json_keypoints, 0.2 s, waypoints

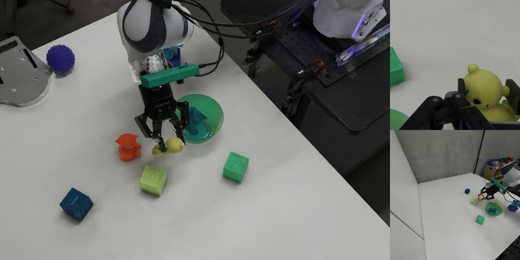R 624 62 156, 21 79 -58, 97 -8 24, 50. Camera 858 491 1042, -29 -42 -86, -82 58 0
{"arm": {"points": [599.2, -32.5, 225.1, 590.7, 64.9, 147.3, 658.0, 59.4, 164.2]}}

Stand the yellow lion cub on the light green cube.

{"arm": {"points": [626.5, -29.6, 211.5, 645.8, 70.6, 146.5, 674.2, 65.6, 154.2]}}
